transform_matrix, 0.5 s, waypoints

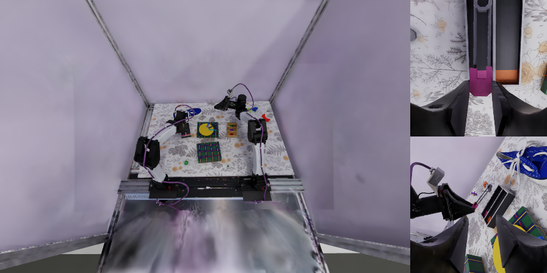R 545 -58 185, 28 96 1, 53 -15 -83, 34. L 396 204 93, 60 9 -80, 16 -99 0, 24. Camera -169 10 958, 50 2 -86, 0 -100 -2
right matrix: 0.798 0.533 0.280 0.545 -0.239 -0.146 0.960 -0.058 0.553 -0.833 0.011 0.185; gripper: 0.034
left matrix: 0.786 0.159 0.597 0.396 0.127 -0.987 0.095 0.204 0.605 0.002 -0.797 0.093; gripper: 0.024

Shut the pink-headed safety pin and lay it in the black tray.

right matrix: 0.800 0.531 0.280 0.545 -0.239 -0.147 0.960 -0.058 0.551 -0.835 0.010 0.184
left matrix: 0.793 0.168 0.585 0.395 0.139 -0.986 0.094 0.204 0.593 0.006 -0.805 0.072; gripper: 0.000
